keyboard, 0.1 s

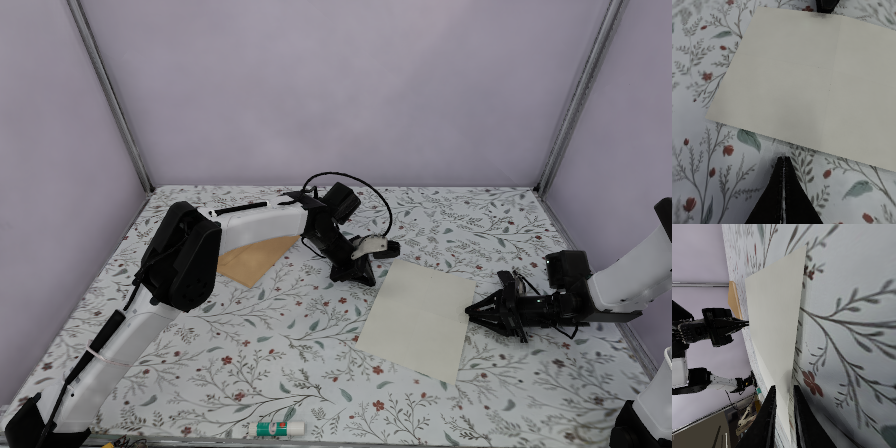R 266 629 461, -82 48 31, 44 88 -19, 18. L 64 631 553, 62 78 -10, -15 -1 -99, 0. Camera 646, -1 65 76, 100 2 0

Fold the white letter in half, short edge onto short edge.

R> a3 w1
